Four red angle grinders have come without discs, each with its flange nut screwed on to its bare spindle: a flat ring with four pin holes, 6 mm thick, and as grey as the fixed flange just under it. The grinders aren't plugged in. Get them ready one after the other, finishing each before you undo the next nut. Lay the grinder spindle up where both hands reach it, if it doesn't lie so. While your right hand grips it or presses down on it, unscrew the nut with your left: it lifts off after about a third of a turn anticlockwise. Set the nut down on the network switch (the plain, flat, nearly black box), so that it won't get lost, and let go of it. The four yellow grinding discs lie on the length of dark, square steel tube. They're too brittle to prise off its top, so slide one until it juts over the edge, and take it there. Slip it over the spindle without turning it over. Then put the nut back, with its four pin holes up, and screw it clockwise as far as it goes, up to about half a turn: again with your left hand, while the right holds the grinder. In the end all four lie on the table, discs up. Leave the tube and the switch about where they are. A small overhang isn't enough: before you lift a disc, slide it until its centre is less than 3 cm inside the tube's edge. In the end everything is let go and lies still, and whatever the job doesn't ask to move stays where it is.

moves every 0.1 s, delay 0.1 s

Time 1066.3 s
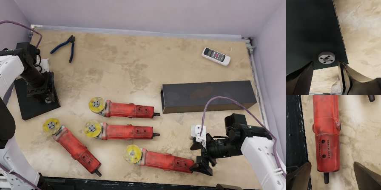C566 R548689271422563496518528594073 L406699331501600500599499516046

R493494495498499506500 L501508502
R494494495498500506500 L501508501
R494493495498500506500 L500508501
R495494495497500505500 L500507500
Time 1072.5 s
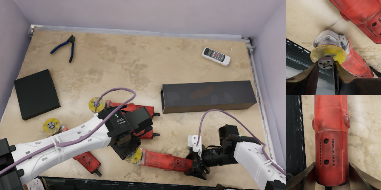C566 R546701266419558495516530594050 L495684275500600500574500567027

L504498500
L503498501
L503499502
L503499502
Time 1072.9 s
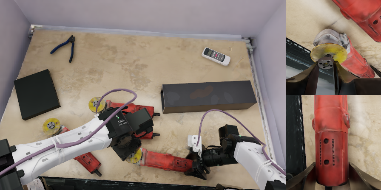C566 R546701266419558495516530594050 L495684275500600500574500567027

L503500502
L503501502499500500490
L503503502
L502505501499500502490
L502505501
L502505501
L501504501
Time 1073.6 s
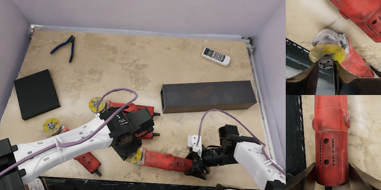C566 R546701266419558495516530594050 L496685275499600500574501567027

L501503500
L501503500
L501503500
L500502500
hold
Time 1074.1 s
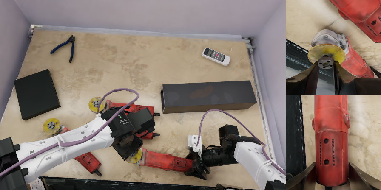C566 R546701266419558495516530594050 L496685275499600499574501567027

hold
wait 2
L497497498499500501490
L495494497498500502490
L496490501499500501490
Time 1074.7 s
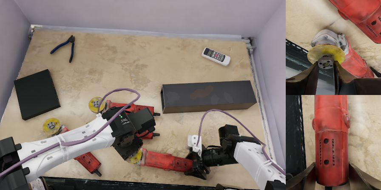C566 R546701266419558495516530594050 L496685275498600499574502567027

L497487504500500500490
L497490506
L494494506
L494500504
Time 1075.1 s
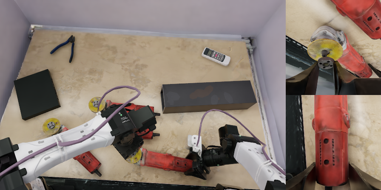C566 R546701266419558495516530594050 L496682276499600500574501567027

L495503502
L497504500
L497505498
L497506497
L497506498
L497506498
L497506498
L497506498
L497506498
